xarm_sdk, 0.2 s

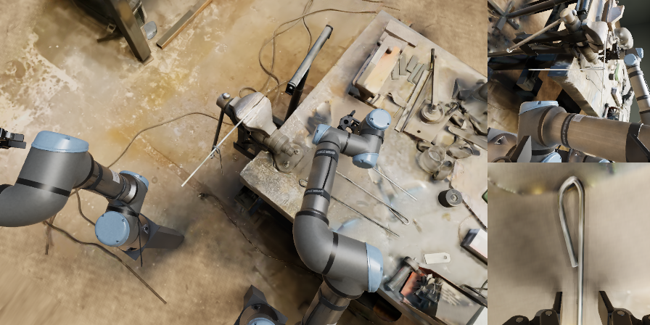R 785 -248 21, 0 0 -100, 100 -9 0, 37. L 91 613 390, 48 -72 -50, 23 -45 86, 88. Camera 195 -110 1311, 22 15 -96, 56 -83 0
right.set_servo_cartesian([785.1, -248.2, 21.2, -179.9, 0.1, 84.8])
right.set_gripper_position(362)
left.set_servo_cartesian([90.8, 612.7, 389.9, 120.1, -2.8, 32.3])
left.set_gripper_position(850)

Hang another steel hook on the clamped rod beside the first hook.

right.set_servo_cartesian([785.8, -249.5, 16.2, -179.9, 0.1, 84.8])
right.set_gripper_position(359)
left.set_servo_cartesian([90.8, 612.8, 389.9, 120.0, -2.8, 32.3])
